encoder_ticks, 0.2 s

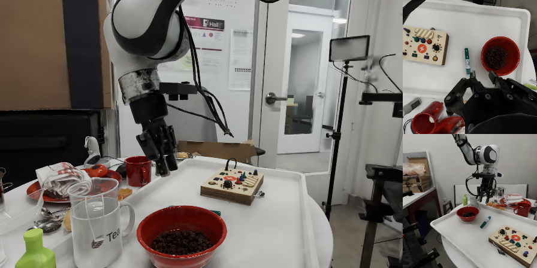R joints 0 50 4 -85 -5 115 -2, 619 40 136, -34 -3 -94, -15 99 2, 41. Camera 348 474 310, 40 -90 -18, -91 -41 2
2054,2615,2093,1082,1994,3358,2020,41

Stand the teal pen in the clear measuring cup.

2053,2681,2079,1154,1968,3328,1991,45
